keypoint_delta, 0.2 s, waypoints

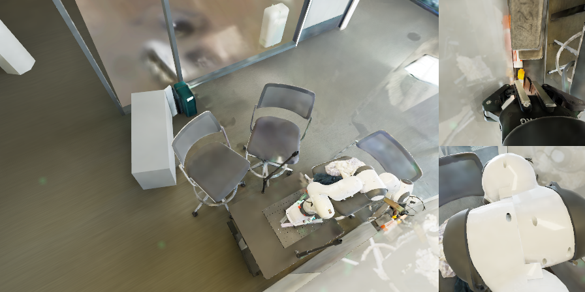R 1364 1842 421, 19 87 -46, -33 49 81, 25. Camera 1980, 0 87 49, 100 0 0

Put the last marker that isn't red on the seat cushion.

R485490497500502504502498496
